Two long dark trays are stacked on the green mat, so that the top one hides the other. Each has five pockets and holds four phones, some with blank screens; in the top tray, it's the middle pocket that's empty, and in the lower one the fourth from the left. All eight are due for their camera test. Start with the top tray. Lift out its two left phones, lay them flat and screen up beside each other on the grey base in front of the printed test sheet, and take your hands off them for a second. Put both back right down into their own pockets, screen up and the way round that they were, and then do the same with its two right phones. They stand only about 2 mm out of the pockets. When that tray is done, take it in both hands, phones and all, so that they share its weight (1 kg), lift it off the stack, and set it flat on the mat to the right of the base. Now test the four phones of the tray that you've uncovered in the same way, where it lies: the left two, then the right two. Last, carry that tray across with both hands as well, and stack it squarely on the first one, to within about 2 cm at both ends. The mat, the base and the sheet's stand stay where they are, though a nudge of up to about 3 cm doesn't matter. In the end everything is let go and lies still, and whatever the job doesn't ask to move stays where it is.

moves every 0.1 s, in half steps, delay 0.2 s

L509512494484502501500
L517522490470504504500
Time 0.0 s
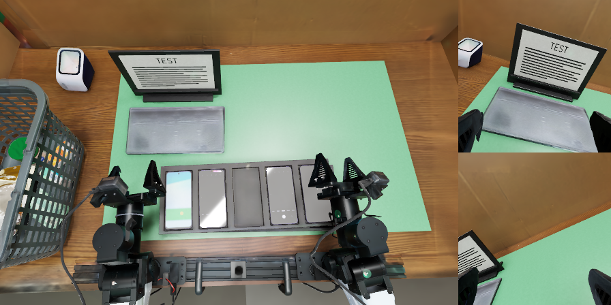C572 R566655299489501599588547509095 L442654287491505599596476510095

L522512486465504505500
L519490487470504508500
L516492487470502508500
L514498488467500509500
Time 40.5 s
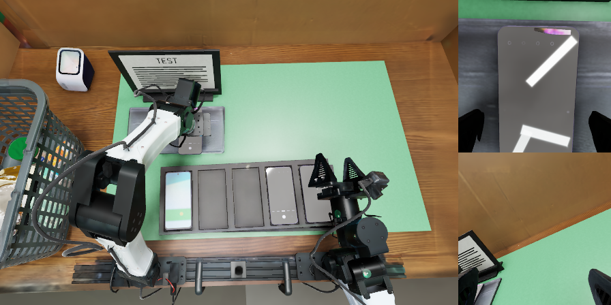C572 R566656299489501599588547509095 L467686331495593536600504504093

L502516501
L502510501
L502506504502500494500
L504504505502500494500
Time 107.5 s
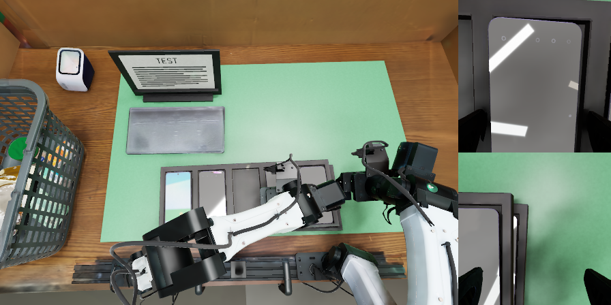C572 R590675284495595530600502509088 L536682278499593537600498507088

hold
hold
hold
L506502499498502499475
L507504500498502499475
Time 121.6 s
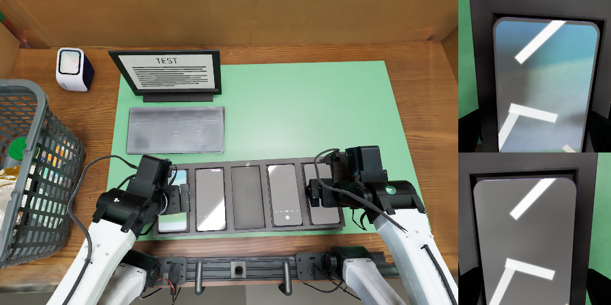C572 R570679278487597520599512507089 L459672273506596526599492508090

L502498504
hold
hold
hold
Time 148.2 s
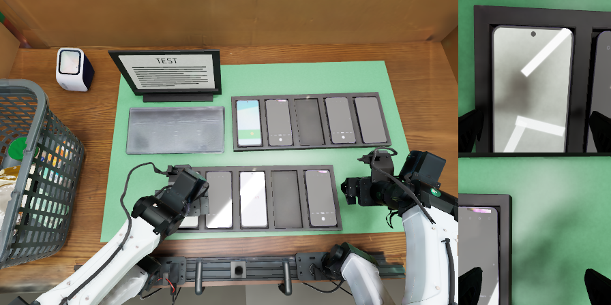C572 R595680281496595530600503506089 L468685275499593536600499505094

hold
hold
hold
hold
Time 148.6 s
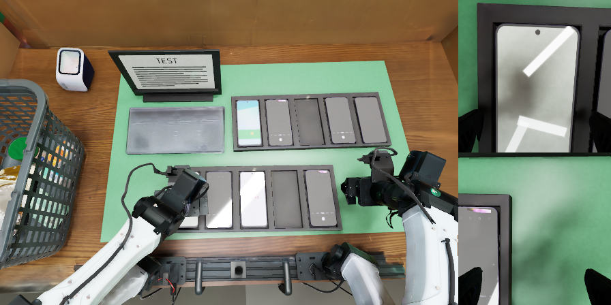C572 R595680281496595530600503506089 L468685275498593536600501505094

L498514496499502502500
L496528495499504502500
L496528495
L496520495
L498516496
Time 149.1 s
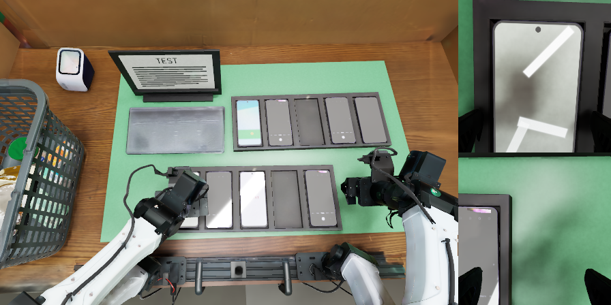C572 R595680281496595530600503506089 L467688275498593536600501504094

L499516494
L499514494
L499514494
L498514496
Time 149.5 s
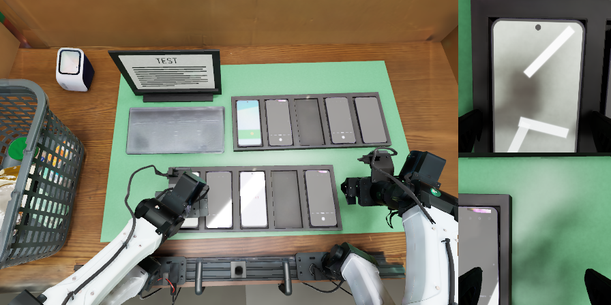C572 R595680281496595530600503506089 L467688275498593537600501504094

L499514494
L499514494496502502469
L499514494496502502469
L497514490494502501484
L500512490494502498490
L500510490494502498490
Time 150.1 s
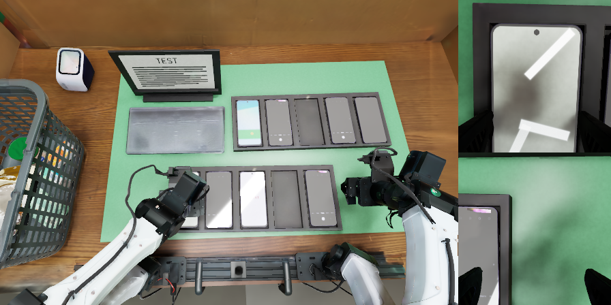C572 R595680281496595530600503506089 L467688276497592538600502504075

L500510490493502500490
L509492501498502496490
L516474516502502494490
L515466513502502494490
L515460513502502494490
L514458512502502494490
L512456511503500492490
L510452510505500493490
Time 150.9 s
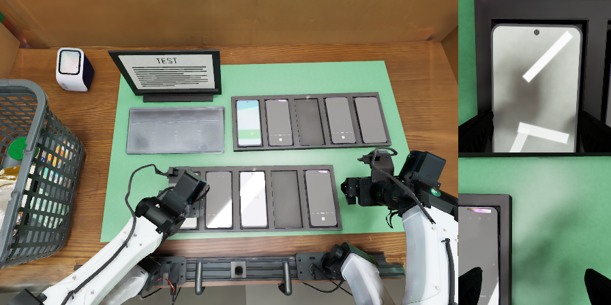C572 R595680281496595530600503506089 L467687275496593536600503503075

L507450507505500493490
L512456514507500493490
L517458522510500490490
L520462524510500490490
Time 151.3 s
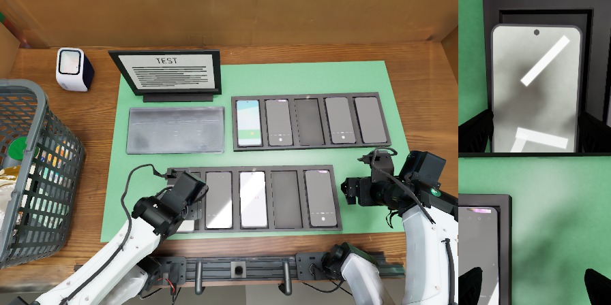C572 R595680281496595530600503506089 L466685272494595532600505502075

L518464523510500490490
L518464523510498490490
L518464523509498491490
L515470520509498491490
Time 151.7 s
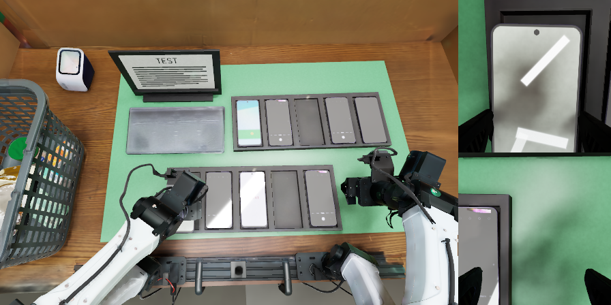C572 R595680281496595530600503506089 L466684273495594532600505502075

L509484511503498495490
L503494502
hold
hold
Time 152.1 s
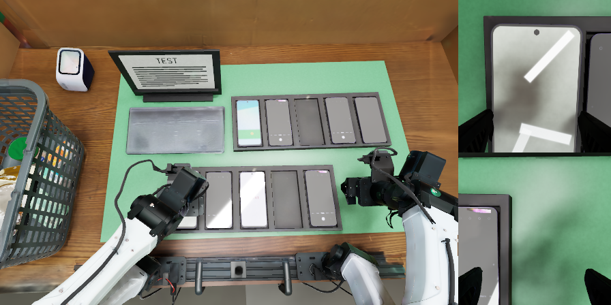C572 R595680281496595530600503506089 L468680275498593536600502502075

hold
hold
L485488524
L474476548
L472472556
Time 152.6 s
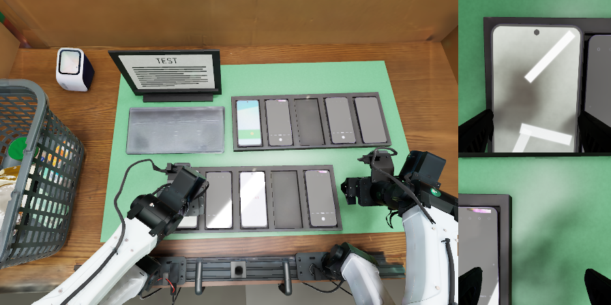C572 R595680281496595530600503506089 L468680276498593536600501503075

L473484562500510503490
L469496564499512502490
L469504568499512502490
L471502572499514502490
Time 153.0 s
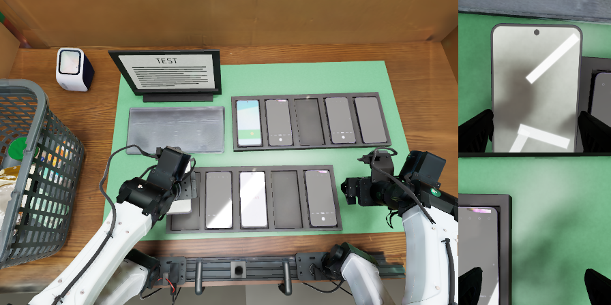C572 R595680281496595530600503506089 L462676285497593536600500508075

L472502574499514502490
L472502574500512500490
L472502574500512500490
L471502575500512500490
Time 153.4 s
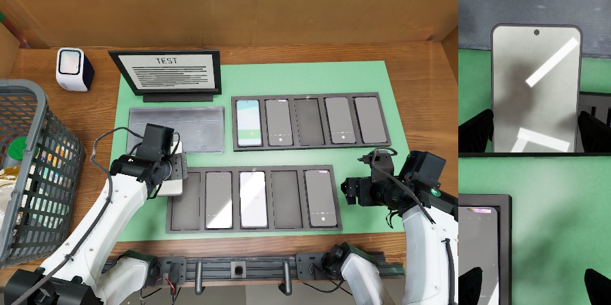C572 R595680281496595530600503506089 L456676298496593535600501508075

L471504575500510500490
L470504577500510500490
L470504577501510498490
L471504575501510498490
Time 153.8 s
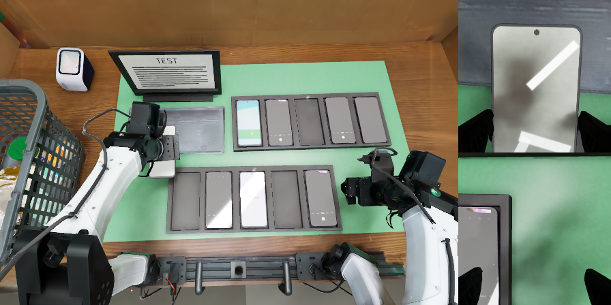C572 R595680281496595530600503506089 L450676311496594535600502507075

L471524568500510500490
L474542560500508500490
L478552548497508500490
L486540530496508499490
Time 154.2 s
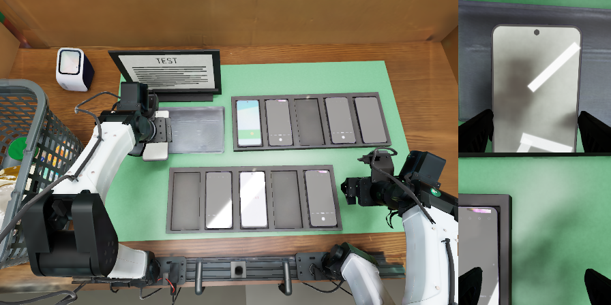C572 R595680281496595530600503506089 L443677323496593536600502507075

L494536515498508499490
L500534507500506500490
L503538500
L501546488496506499490
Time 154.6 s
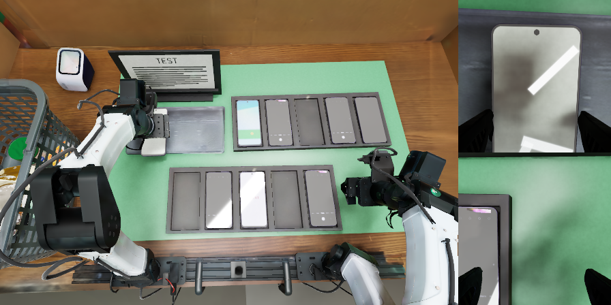C572 R595680281496595530600503506089 L441683328496594535600502506075

L503542482493506500490
L503544478491506499490
L505544479493504500490
L507546480494504498490
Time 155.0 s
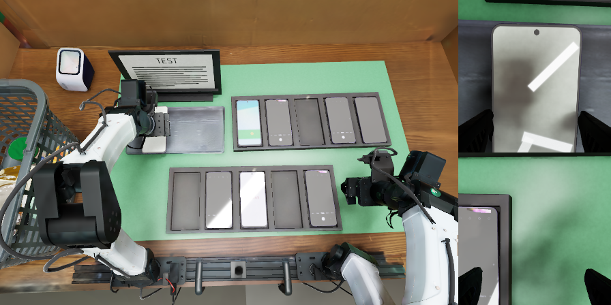C572 R595680281496595530600503506089 L440685330496593537600502505075

L506542477491504499490
L508532481492504497490
L510522485495504497490
L510520485495504497490
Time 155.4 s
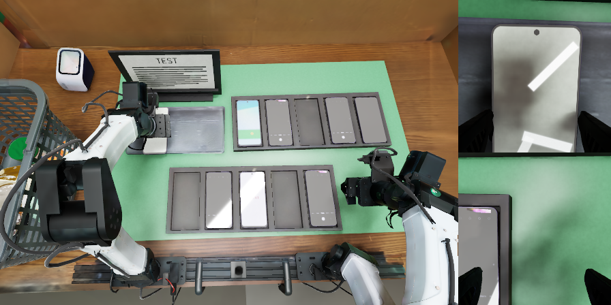C572 R595680281496595530600503506089 L440687331496593537600502505075

L509520487495504497490
L509520487494504498517
L509520487494504498517
L509520487494504498511
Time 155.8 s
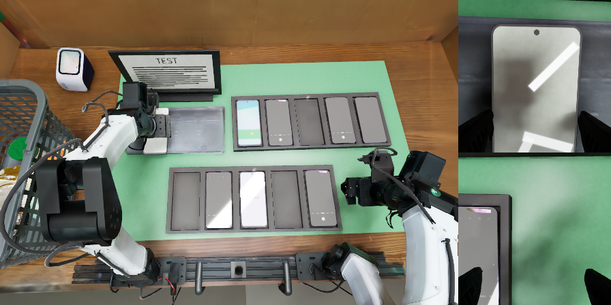C572 R595680281496595530600503506089 L441687331497593537600502505077

L509520487496504499500
L508520486496504499500
L508520486494504498500
L506518485494502498500
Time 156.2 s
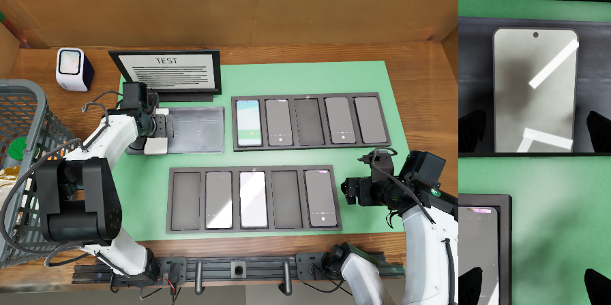C572 R595680281496595530600503506089 L441687331497593538600502505090

L503514490
L501508491
L501504496
hold
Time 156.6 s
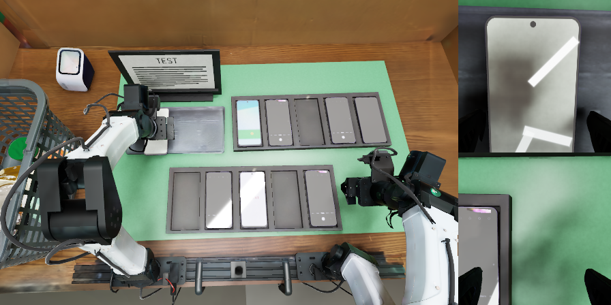C572 R595680281496595530600503506089 L441689329498593536600501504090

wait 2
L500484507504500501500
L498468513507500500500
L497450510504500501500
L499430509
L519414501509500501500
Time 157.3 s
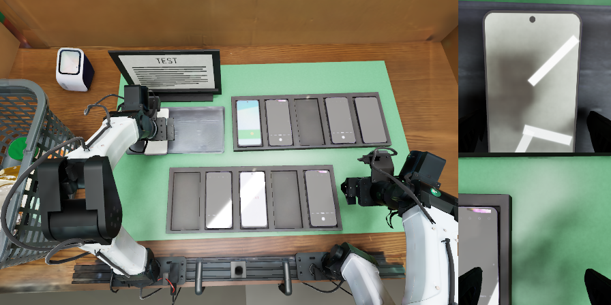C572 R595680281496595530600503506089 L441690328498594534600501504090

L535404493516500502500
L544406482516500502500
L550434464512496501500
L550464447506494502500
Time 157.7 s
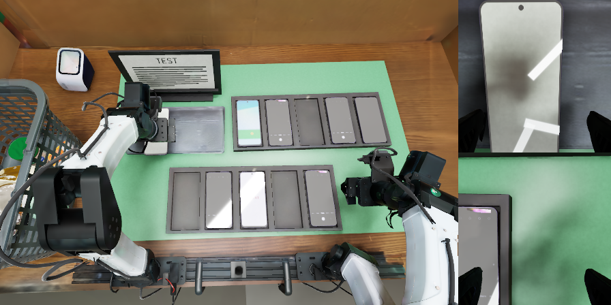C572 R595680281496595530600503506089 L445683325499595532600501501090

L552480437503492502500
L530480458505492503500
L527476462508490503500
L533478457507490505500
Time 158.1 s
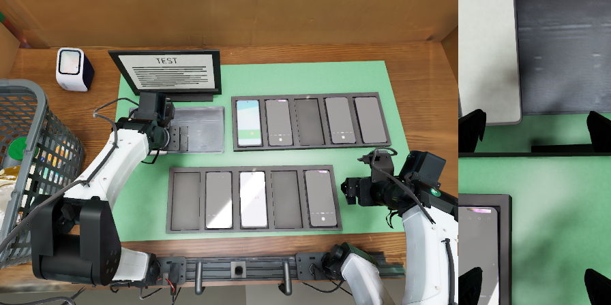C572 R595680281496595530600503506089 L455679316501594533600499499090

L547478445507492505500
L530476465508490503500
L527478462508488503500
L531482456507488505500
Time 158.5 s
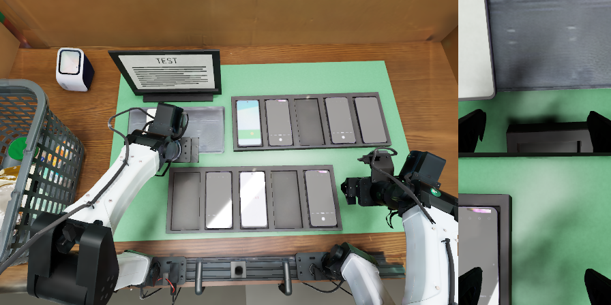C572 R595680281496595530600503506089 L463679308501594533600499498090

L544482441507490505500
L527480462508488503500
L524480466508486503500
L530482458508488503500
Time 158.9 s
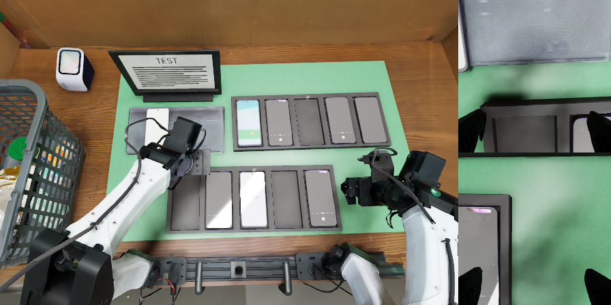C572 R595680281496595530600503506089 L471678300501594533600500497090

L543484442508490503500
L525482464509488501500
L525482469509486501500
L531484460508486503500
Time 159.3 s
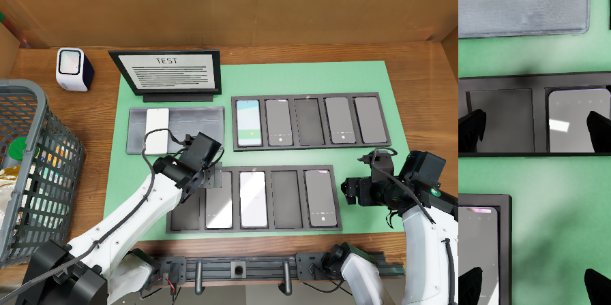C572 R595680281496595530600503506089 L479678291501595532600500497090

L543484447509488501500
L525482469510486500500
L517492476510486500500
L516502477510486500500
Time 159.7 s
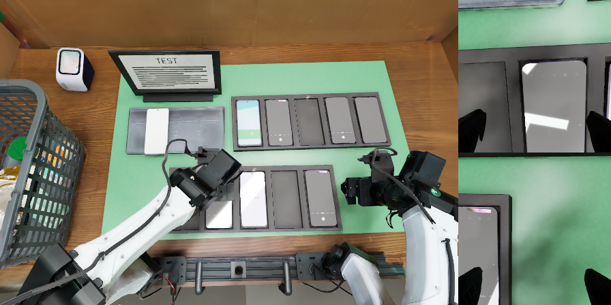C572 R595680281496595530600503506089 L486678283500595532600501497090

L522510472509490501500
L519508479509488501500
L514508488509488501500
L502504497508490503500
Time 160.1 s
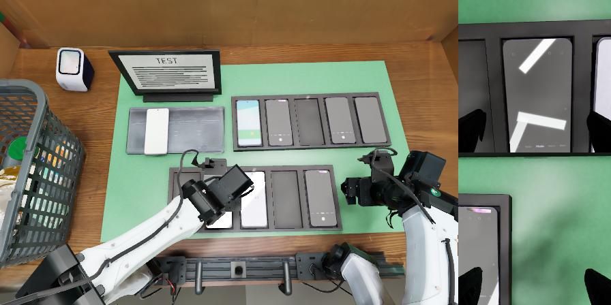C572 R595680281496595530600503506089 L491680277500595532600500498090

L497506505508490503500
L494508508508492503500
L493514507508494503500
L493514507508496503500
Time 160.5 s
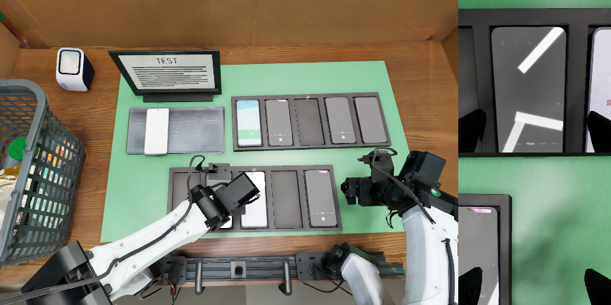C572 R595680281496595530600503506089 L493682275500594533600500501090

L493512507508496503500
L493512507507496505500
L493508507507496505500
L493502507507496505500
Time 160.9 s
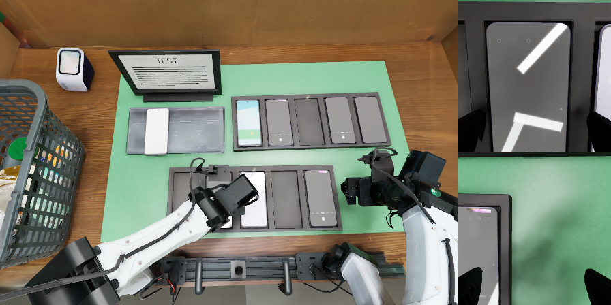C572 R595680281496595530600503506089 L493685275500594533600499501090

L494496508508496503500
L496494509508496503500
L494494508508496503500
L494494508508496503500
L495494507508496503500
